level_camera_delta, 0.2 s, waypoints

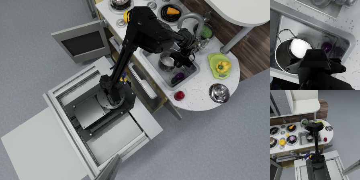R 193 595 293, -3 100 -1, 84 2 -55, 4. Camera 675, 0 96 28, 100 0 0

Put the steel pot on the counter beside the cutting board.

R505492492500502497496
